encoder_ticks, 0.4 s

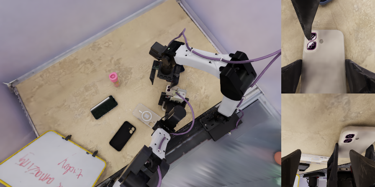R joints 19 114 82 -61 -8 64, 301 -149 53, -11 10 -99, -72 -69 1, 90. L joints -71 121 58 34 -22 -12, 217 -160 24, 61 -65 -46, -72 -69 1, 75. Camera 185 62 837, 17 -11 -98, -54 -84 0
2260,3343,2976,1352,1962,2774,90,1239,3426,2711,2433,1796,1917,75

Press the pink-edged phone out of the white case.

2264,3364,2957,1388,1967,2784,90,1239,3426,2711,2433,1796,1917,58
